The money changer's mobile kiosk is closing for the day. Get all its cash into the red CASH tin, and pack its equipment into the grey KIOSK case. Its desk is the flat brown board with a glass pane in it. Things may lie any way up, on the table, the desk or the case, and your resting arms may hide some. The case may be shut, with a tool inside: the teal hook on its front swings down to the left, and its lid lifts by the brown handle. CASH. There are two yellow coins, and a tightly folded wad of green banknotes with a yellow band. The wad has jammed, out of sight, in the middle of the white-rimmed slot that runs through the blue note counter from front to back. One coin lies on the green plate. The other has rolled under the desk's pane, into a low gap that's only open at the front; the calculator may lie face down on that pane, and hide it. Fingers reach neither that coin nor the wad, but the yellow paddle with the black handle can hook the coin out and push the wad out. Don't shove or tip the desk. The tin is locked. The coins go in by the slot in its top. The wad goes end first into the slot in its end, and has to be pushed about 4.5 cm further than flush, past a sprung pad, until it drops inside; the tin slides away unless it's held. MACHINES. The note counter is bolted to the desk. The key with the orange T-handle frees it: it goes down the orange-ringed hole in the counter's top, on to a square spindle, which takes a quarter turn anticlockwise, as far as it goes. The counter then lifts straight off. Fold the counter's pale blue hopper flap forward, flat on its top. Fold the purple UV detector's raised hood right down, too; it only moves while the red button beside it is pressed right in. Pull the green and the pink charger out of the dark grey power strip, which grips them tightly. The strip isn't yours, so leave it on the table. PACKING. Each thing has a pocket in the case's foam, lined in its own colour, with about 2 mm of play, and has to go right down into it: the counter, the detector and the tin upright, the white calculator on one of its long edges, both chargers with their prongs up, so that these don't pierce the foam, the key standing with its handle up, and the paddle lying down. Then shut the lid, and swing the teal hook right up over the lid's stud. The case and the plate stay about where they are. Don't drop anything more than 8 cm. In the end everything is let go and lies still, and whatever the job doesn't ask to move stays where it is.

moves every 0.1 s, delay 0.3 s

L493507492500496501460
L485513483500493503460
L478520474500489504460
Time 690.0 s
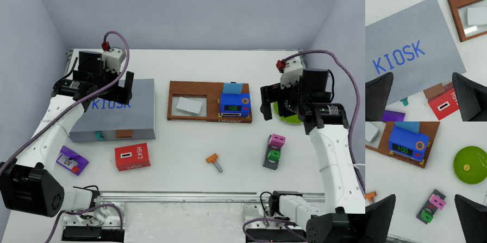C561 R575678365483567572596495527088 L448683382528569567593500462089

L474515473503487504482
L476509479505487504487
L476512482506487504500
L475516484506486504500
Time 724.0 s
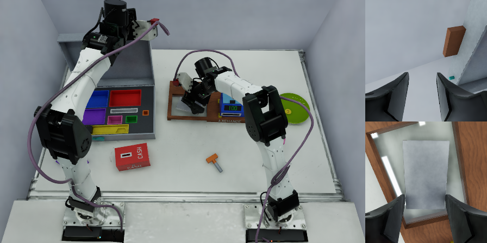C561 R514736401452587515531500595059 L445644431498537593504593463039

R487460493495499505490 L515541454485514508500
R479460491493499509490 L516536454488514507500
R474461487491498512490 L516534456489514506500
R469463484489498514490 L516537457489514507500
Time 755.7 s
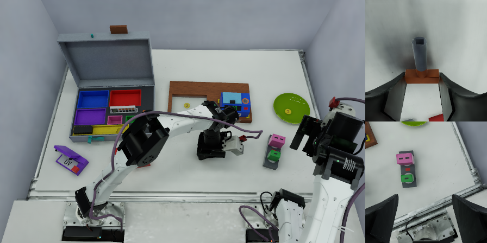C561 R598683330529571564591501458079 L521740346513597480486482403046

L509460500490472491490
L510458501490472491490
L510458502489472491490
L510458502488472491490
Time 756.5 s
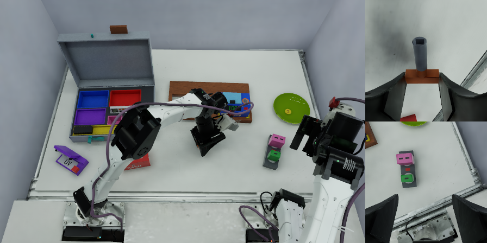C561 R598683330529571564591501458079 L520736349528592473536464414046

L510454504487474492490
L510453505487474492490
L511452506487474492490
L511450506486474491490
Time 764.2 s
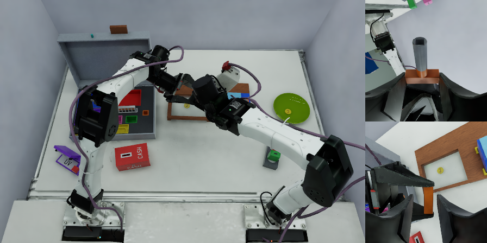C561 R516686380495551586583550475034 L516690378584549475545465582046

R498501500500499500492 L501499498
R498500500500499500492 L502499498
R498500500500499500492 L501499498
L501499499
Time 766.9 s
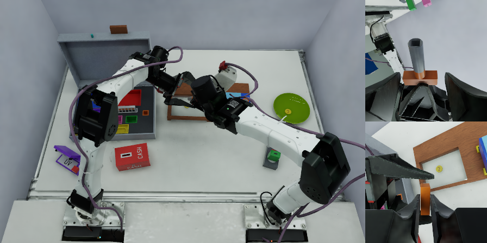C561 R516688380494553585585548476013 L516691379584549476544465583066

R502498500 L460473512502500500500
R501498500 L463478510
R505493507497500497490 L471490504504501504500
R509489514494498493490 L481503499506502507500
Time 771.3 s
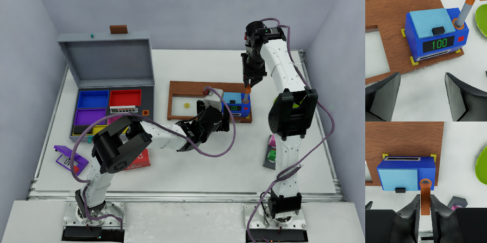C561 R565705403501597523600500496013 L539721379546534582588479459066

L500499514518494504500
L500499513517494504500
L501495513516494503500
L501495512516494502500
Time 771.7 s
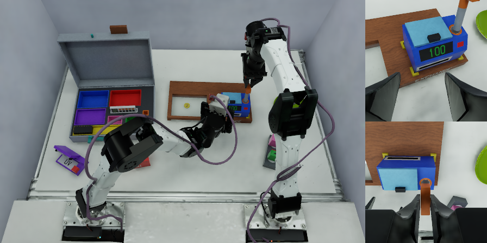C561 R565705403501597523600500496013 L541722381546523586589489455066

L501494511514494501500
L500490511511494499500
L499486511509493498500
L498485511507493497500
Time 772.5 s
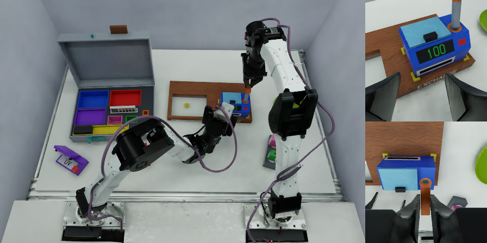C561 R565705403501597523600500496013 L543723383546513588589501454066

L497500502
hold
hold
hold
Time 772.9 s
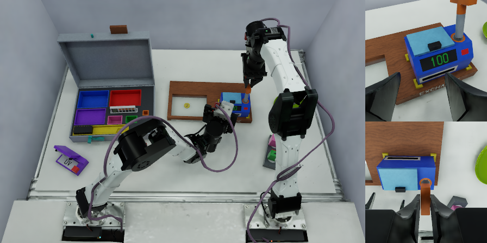C561 R565705403501597523600500496013 L542721385541508591591500459066

hold
L501502499
hold
hold
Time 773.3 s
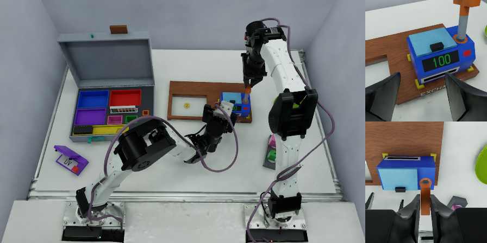C561 R565705403501597523600500496013 L542721385540508591592500460066

R501500500501500501490
R502501499502500501490
R502503499
R502505500
R502506502
R502508502
R502507502
R501507501
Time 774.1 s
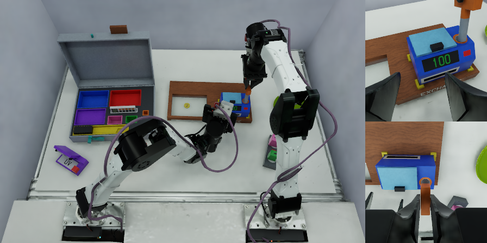C561 R565706402501597524600500496013 L542721385540508591592500460066

R501507502
R501507503
R501505501502501500490
R501505500506501500490
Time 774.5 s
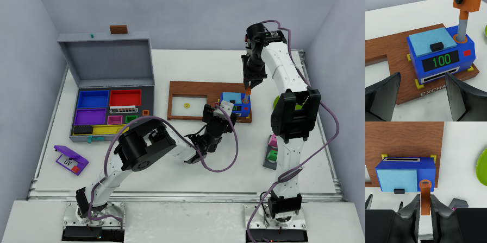C561 R565706403501597526600500496013 L542721385540508591592500460066

R501505497511501500490
R500500495515501500490
R499497497512501500490
R500498498512501500490
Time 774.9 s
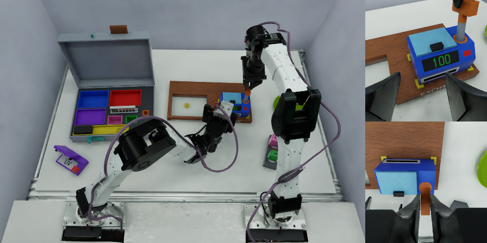C561 R565708402500596529600501496013 L542721385540508591592500460066

R500503497511501499490
R500507497510501499490
R499506497511501498490
R499507497510501498490
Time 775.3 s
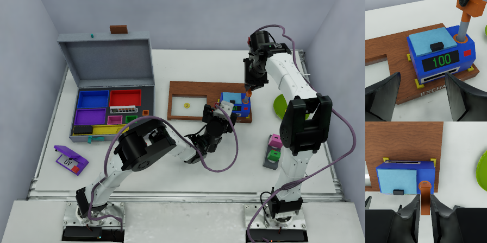C561 R566707400499591541600503496013 L542721385540508591592500460066

R499507498508501498490
R499505500505501498490
R499505502502501498490
R499505502
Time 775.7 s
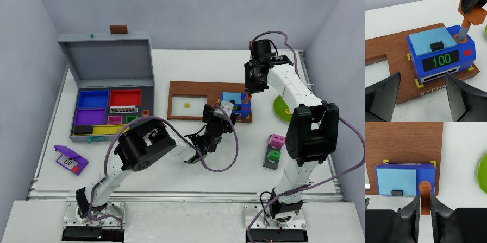C561 R566707398499586550600503497013 L542721385540508591591500460066

R499505502
R499505502
R499504501
R499503501
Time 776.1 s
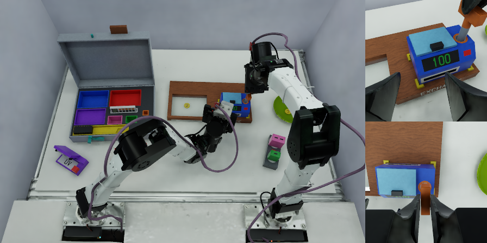C561 R566707398500586551600502497013 L542721385540508591591500460066

R500502501
R500502501
hold
hold
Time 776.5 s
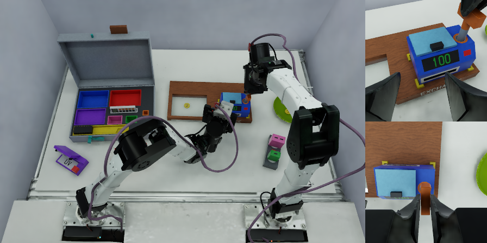C561 R566708398501586552600501496013 L542721385540508591591500460066

R500504501
R500507500
R500511500
R500513500
R500511501
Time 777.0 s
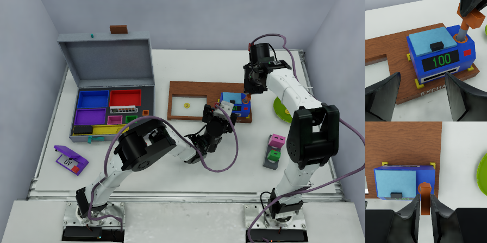C561 R566709398501585552600501496014 L542721385540508591591500460066

R500510502
R500511502
R500511501
R500511501
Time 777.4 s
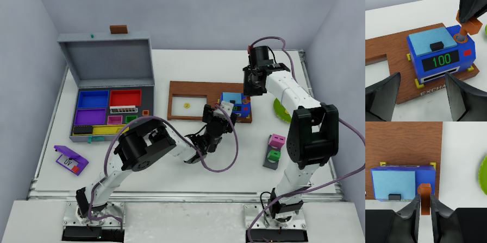C561 R566711398501585552600501496014 L542721385540508591591500460066

R500511501
R500511501
R500510501
R500508501
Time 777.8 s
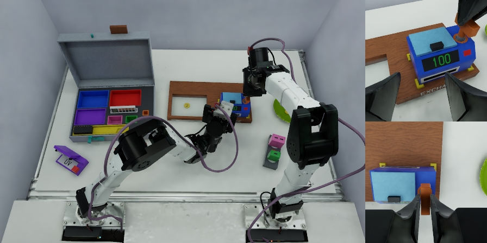C561 R565712398501585553600501495014 L542721385540508591591500460066

R500508501
R500508501
R500508501
R500507501
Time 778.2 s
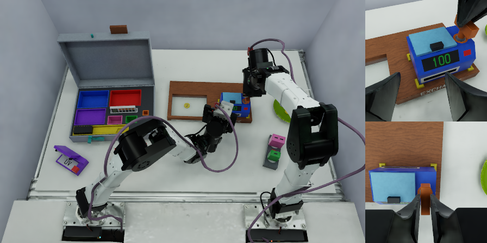C561 R565713398501585553600501495014 L542721385540508591591500460066

R500504500
hold
hold
hold
hold
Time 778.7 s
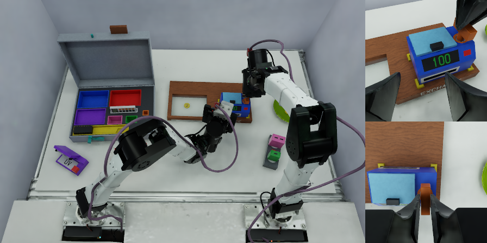C561 R565714399501585552600501495014 L542721385540508591591500460066

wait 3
R499501500500492500490
R498500500500483500490
R497500499500476500490
R496500499500472500490
R496500499500470501490
R496500498500469501490
R496500498500468501490
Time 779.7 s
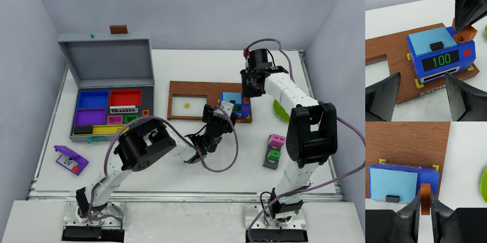C561 R564714399494585552599500512014 L542721385540508591591500460066

R496500498500468501490
R496500498500468501490
R496500498499467501490
R496500497499467501490
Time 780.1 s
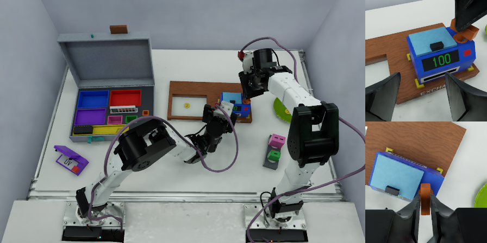C561 R564714399480585548592499538014 L542721385540508591591500460066

R496500497499467501490
R496500496500467501490
R497500496500467501490
R497500495500467501490
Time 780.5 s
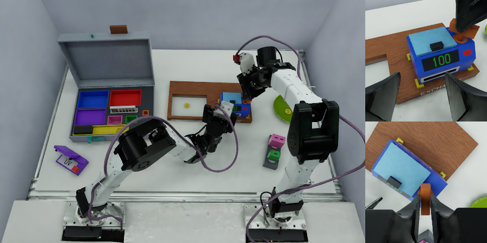C561 R563714398468586540578500563014 L542721385540508591591500460066

R497500495500467501490
R497500495500467501490
R498500494500467502490
R498500494500467502490
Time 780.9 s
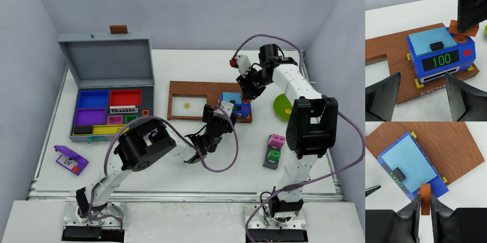C561 R562714398458586529557500582013 L542721385540508591591500460066

R499500494501467502490
R499500493501467502490
R499500493501467502490
R500500493500467502490
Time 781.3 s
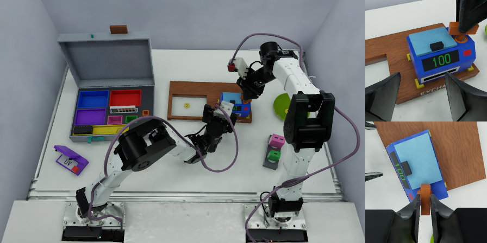C561 R561715397452587515532501595013 L542721385540508591591500460066

R500500493500467502490
R501500492500467503490
R501500492500467503490
R501499493500476503490
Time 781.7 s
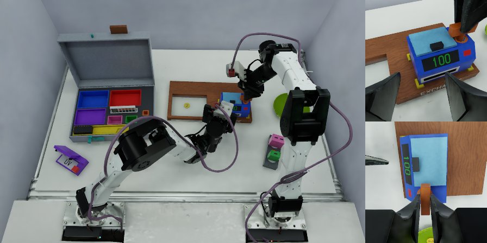C561 R561715396450587500503502600013 L542721385540508591591500460066

R501499494500484503490
R500500495500490503490
R500500496500493502490
R500500497500500502490
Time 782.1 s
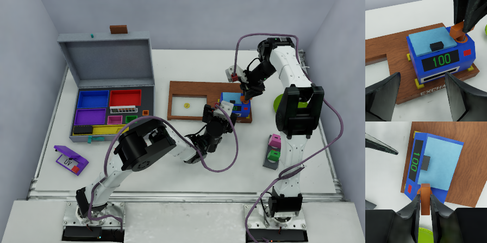C561 R561714396451586489481502598013 L542721385540508591591500460066

R501500498500506502490
R500500499499512502490
R499500500499518502490
R499500501499520502490
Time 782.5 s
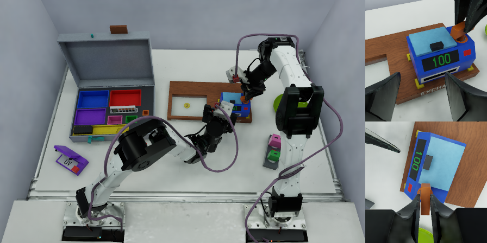C561 R561714395451586489479501598013 L542721385540508591591500460066

R499500501499522502490
R499500501498517502524
R499500501498512502524
R499499500498508502521
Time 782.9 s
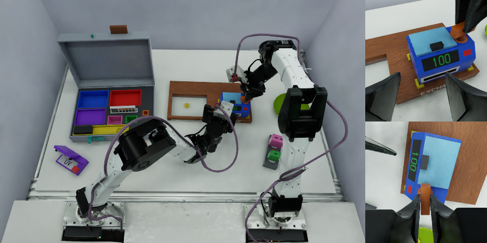C561 R561714396450586497492499600013 L542721385540508591591500460066

R499496496497506502500
R499496492496505502500
R499496491495505502500
R499496491495504502500
